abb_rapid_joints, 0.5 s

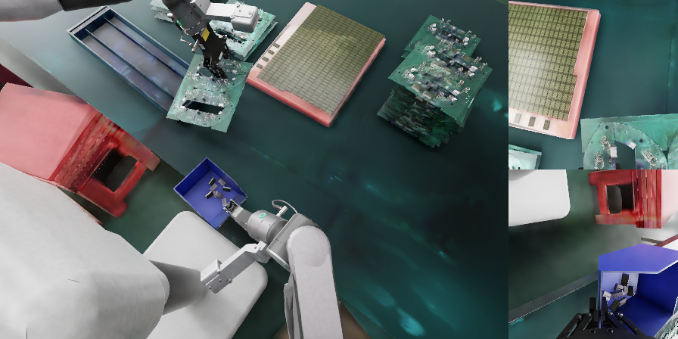R joints -4 47 -27 -123 -48 -44 58, 244 -56 53, 5 60 -80, 7 79 60, 4. L joints -75 47 86 -83 -26 42 -52, 525 180 115, 22 -27 -94, -95 -29 -13, 37. Camera 156 -191 701, 29 22 -93, 60 -80 0
T_ROB_R: MoveAbsJ [-3.7,46.6,-27.4,-123.1,-48.3,-44.0,57.7], vmax, fine, tool0;
T_ROB_R: g_MoveTo 4.0;
T_ROB_L: MoveAbsJ [-75.0,46.9,85.5,-82.5,-25.6,42.2,-51.7], vmax, fine, tool0;
T_ROB_L: g_MoveTo 37.3;

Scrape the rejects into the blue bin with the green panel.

T_ROB_R: MoveAbsJ [1.8,43.7,-26.1,-114.6,-47.0,-46.2,55.0], vmax, fine, tool0;
T_ROB_R: g_MoveTo 0.0;
T_ROB_L: MoveAbsJ [-79.0,45.0,93.6,-68.9,-17.5,24.3,-65.0], vmax, fine, tool0;
T_ROB_L: g_MoveTo 0.0;
